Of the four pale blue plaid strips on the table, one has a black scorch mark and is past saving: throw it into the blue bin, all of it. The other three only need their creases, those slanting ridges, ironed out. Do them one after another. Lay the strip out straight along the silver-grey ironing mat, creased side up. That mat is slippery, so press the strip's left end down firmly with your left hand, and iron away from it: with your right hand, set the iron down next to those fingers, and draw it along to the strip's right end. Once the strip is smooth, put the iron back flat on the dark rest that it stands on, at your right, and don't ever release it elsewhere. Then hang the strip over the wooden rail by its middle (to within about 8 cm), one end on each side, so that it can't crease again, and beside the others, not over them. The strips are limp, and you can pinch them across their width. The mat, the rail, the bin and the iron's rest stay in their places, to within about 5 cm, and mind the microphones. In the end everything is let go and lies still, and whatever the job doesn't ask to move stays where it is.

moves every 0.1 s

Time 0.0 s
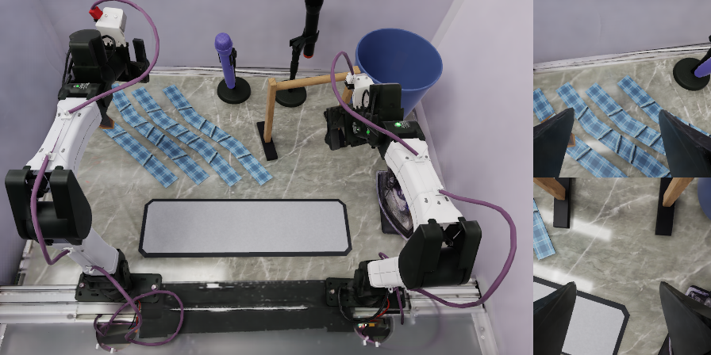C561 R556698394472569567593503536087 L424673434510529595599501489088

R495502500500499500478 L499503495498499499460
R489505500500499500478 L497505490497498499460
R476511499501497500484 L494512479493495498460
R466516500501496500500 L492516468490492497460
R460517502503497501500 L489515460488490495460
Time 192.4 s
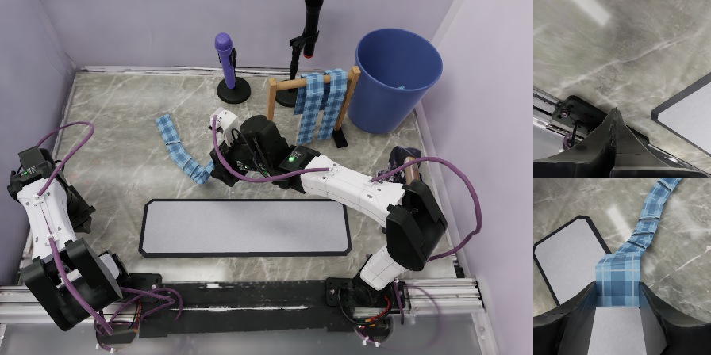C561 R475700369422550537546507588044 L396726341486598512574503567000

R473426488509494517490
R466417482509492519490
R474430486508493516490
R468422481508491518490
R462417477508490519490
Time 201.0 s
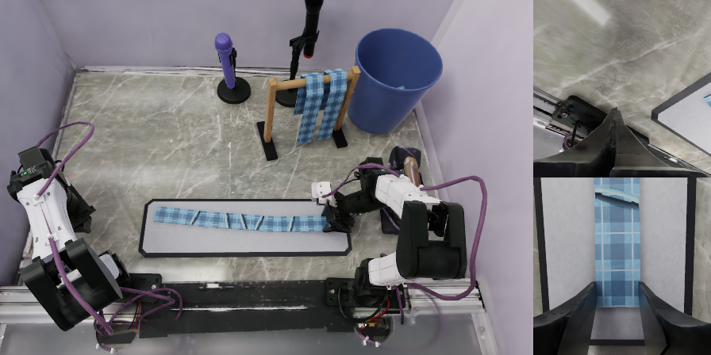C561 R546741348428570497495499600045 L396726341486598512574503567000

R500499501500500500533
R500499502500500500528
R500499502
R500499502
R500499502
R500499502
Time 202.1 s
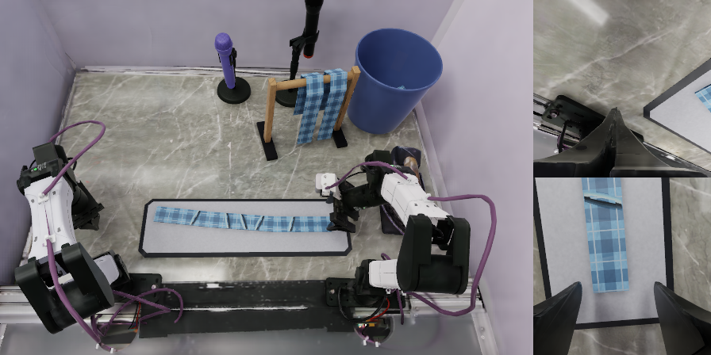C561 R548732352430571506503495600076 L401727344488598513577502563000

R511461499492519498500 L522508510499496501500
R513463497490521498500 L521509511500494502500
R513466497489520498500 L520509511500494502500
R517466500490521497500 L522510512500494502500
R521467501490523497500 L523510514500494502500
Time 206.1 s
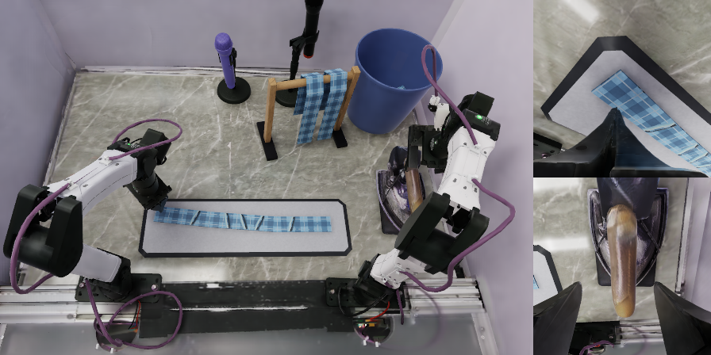C561 R607705374500591541600501499076 L435737360485598511574504567000

R501499502
hold
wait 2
R500504501 L500504500
R501509502 L500507501
R502522503 L499515501
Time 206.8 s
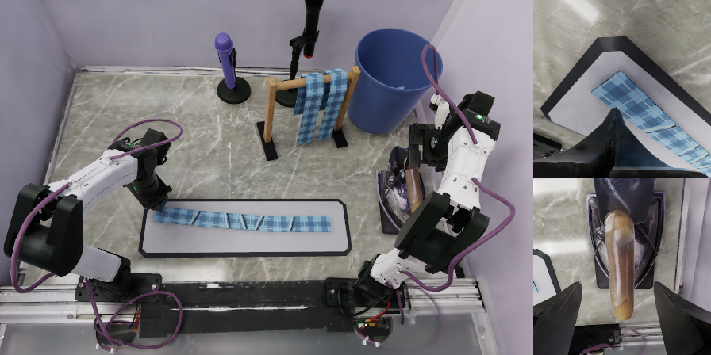C561 R607705375501591542600500499076 L435737360484598511574504567000

R502533503 L499521501
R500535501 L498520499
R499535499497499501500 L497519497
R499530500 L498515498
R498530498 L498514498
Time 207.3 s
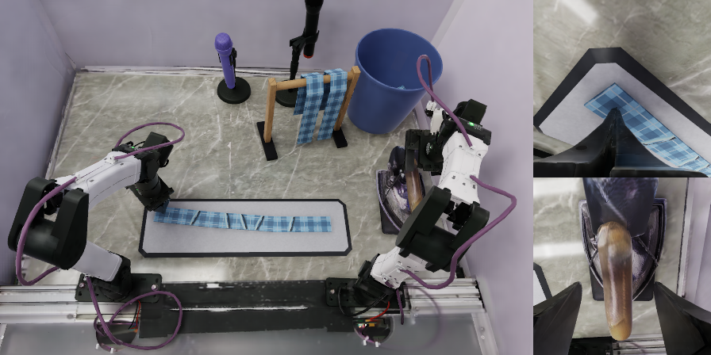C561 R608714376501591542600499499076 L436742361485598512574503567000

R497529497 L497514496
R497523497 L497512495
R497521497 L497509495
R497520496 L497507495
R496522494498499501500 L497507495
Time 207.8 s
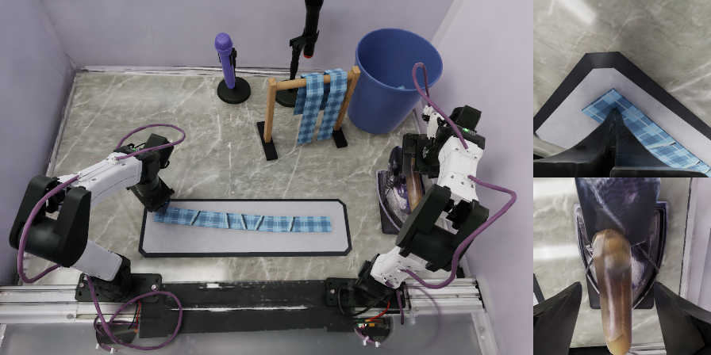C561 R609718377502590543600499499076 L436743361485598512574503567000

R496522494497499502500 L496507495
R496522494497499502500 L496507495
R496519495497499501500 L497507495
R495517494497499502500 L497506494
R495515493497499502500 L498506494
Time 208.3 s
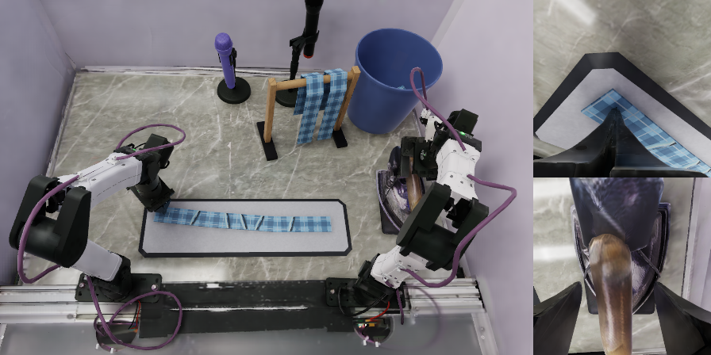C561 R609721377502590543600499499076 L436743361485598513574503567000

R495513493497499502500 L497506494
R495513492497499502500 L498506494
R494513492497499502500 L497506494
R495511492497499502500 L497506494
R497506496 L497506494
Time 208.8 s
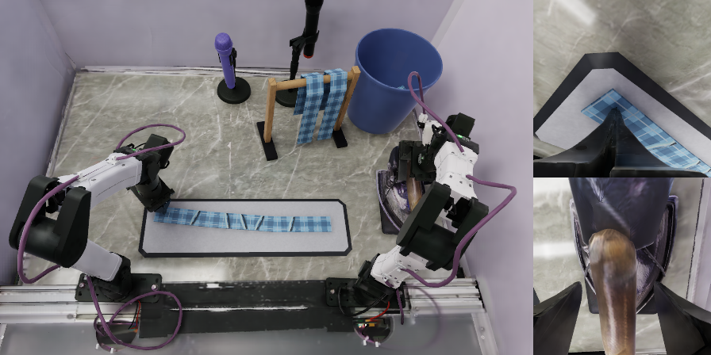C561 R608724376501591541600500499076 L436743361485598513574503567000

R499502499 L497506494
L498506494
L498506494
R499500500500499500460 L498507494
R499500500500499500460 L497509494
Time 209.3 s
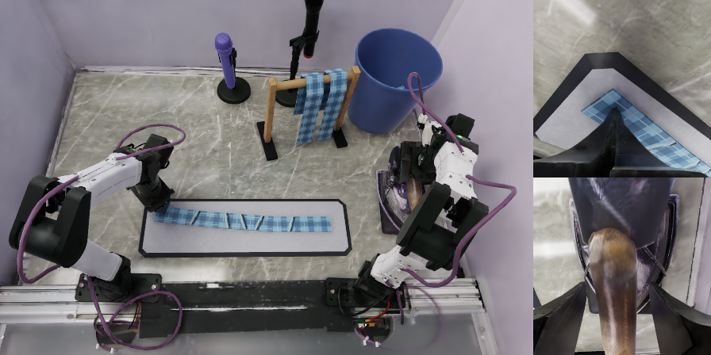C561 R608724375500591541600500499051 L436743361485598513574503567000

R499500500500499500460 L497509494
R499500500500499500462 L497508494
R500500500500499500464 L497508494
R500500500500499500464 L497508494
R500500500500499500464 L497509494
L498509494
L498509494
L497508494
R499495500 L497508494
R497490500 L497508494
R494478500 L498509494
R490466500 L497509494
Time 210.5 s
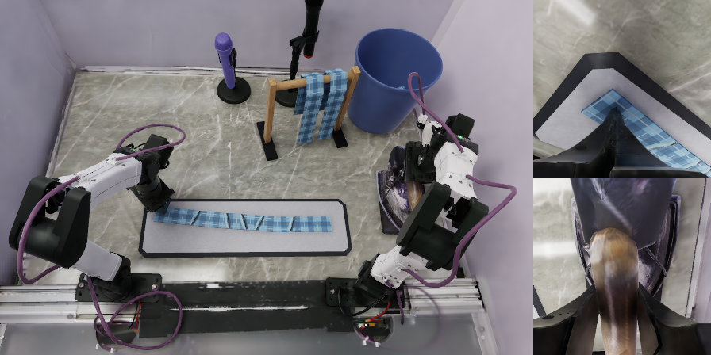C561 R607724375500591541600501499037 L436743361485598513575502567000

R489458500 L497508494
R488451500 L497508494
R491452503504500498490 L498509494
R497455509507501496490 L498509494
R503457516511502495490 L497509494
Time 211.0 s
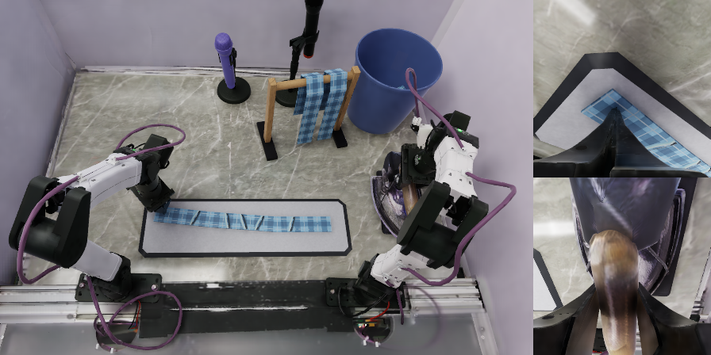C561 R603723370494595530600506501037 L436743361485598513575502567000

R506457519513502494490 L497508494
R506457520513502494490 L497508494
R506457520513502494490 L498508494
R506458520513501494490 L497509494
R507463519513501494490 L497509494
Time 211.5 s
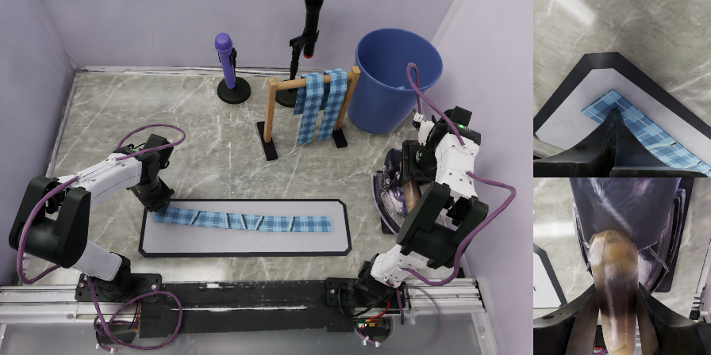C561 R602719371495595532600505499037 L436743361485598513575502567000

R507469516512500494490 L497508494
R506478512509500495490 L498508494
R505488508506500497490 L498509494
R503498506 L497509494
R503503504 L497508494
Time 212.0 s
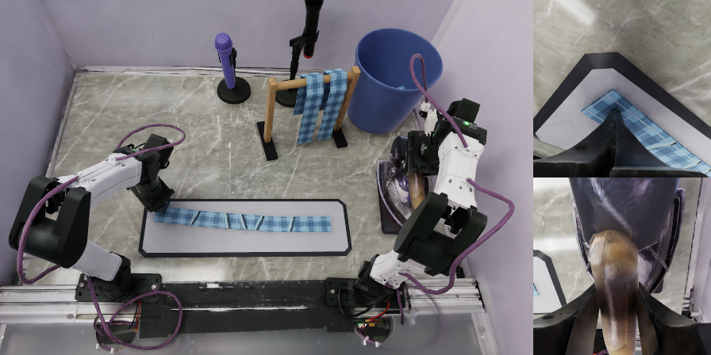C561 R604712374500592540600501499037 L436743361485598513575502567000

R503503504 L497508494
R503503504 L497509494
R488503502501497499490 L497509494
R473502499501494499490 L497509494
R467502498501493499490 L498508494
R458502493501492500490 L498508494
R455504488500493501490 L497508494
R455506486499493501490 L497508494
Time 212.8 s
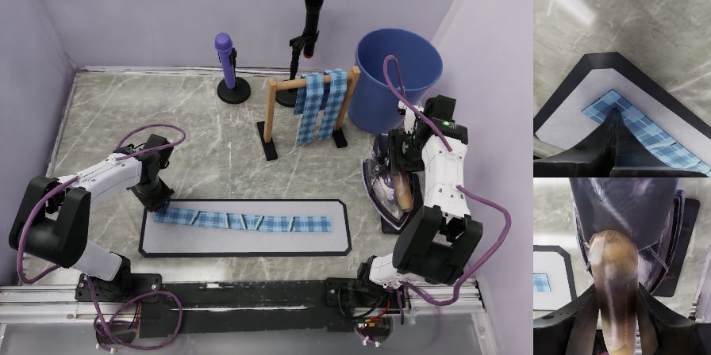C561 R590710375497591542599499510037 L436743361485598513575502567000

R454508485498493500490 L497509494
R455508485498494500490 L498509494
R457509485498494499490 L497508494
R458509485498495499490 L497508494
R459509486497495499490 L497508494
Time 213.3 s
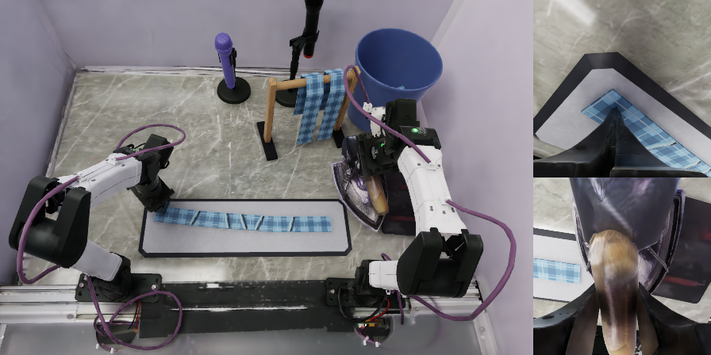C561 R570709372490590542597499524037 L436743361485598513575502567000

R460510487497496498490 L498509494
R461510487497496498490 L498509494
R461510487498496498490 L497509494
R463509488498496497490 L497508494
R463509488499496497490 L497508494
